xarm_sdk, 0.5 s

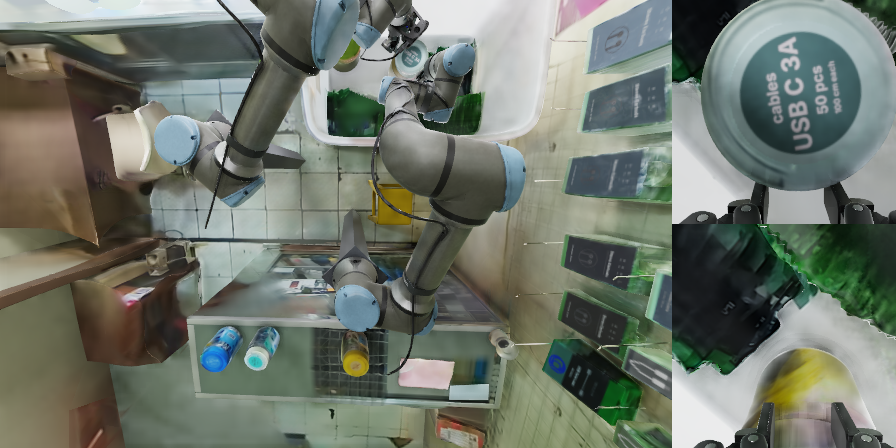R 675 17 175, 11 18 -98, -99 1 -11, 41. L 679 152 169, 6 -21 -98, -100 0 -6, 40. Camera 242 -41 1257, -18 -10 -98, 70 -71 -6
right.set_servo_cartesian([675.0, 17.1, 175.1, -173.8, 10.1, -89.4])
right.set_gripper_position(394)
left.set_servo_cartesian([678.7, 152.1, 168.8, -176.6, -11.9, -90.9])
left.set_gripper_position(389)

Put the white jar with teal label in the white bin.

right.set_servo_cartesian([675.3, 20.2, 169.5, -173.8, 10.4, -89.2])
right.set_gripper_position(385)
left.set_servo_cartesian([679.4, 148.5, 163.9, -176.5, -12.2, -91.2])
left.set_gripper_position(385)
